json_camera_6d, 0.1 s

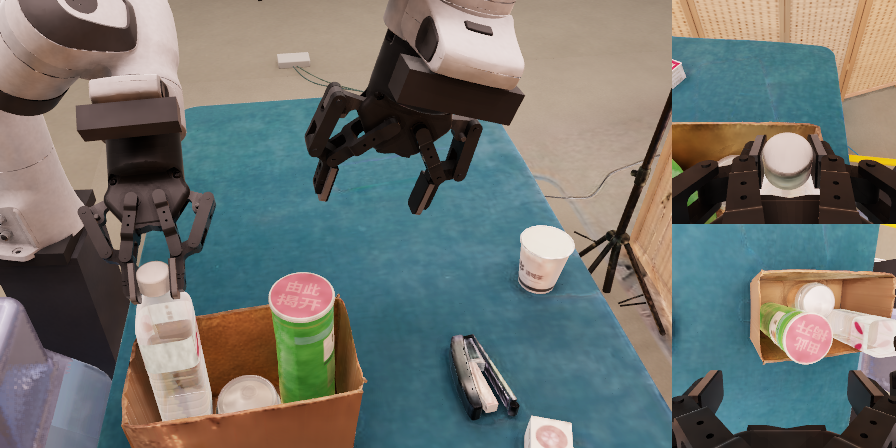R 32 -24 563, -29 77 56, -94 -13 -32, 85. L -177 56 597, 15 95 -27, -98 12 -13, 29. Camera 660, -1 -77 -63
{"right": {"position": [0.032, -0.024, 0.563], "rotation": [0.174, 0.622, -0.763, -0.940, -0.127, -0.317], "gripper": 0.085}, "left": {"position": [-0.177, 0.056, 0.597], "rotation": [0.094, -0.283, -0.954, -0.984, 0.122, -0.134], "gripper": 0.029}}

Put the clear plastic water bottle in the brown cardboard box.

{"right": {"position": [0.032, -0.024, 0.563], "rotation": [0.173, 0.622, -0.764, -0.940, -0.127, -0.317], "gripper": 0.085}, "left": {"position": [-0.169, 0.075, 0.604], "rotation": [0.093, -0.279, -0.956, -0.985, 0.112, -0.128], "gripper": 0.000}}
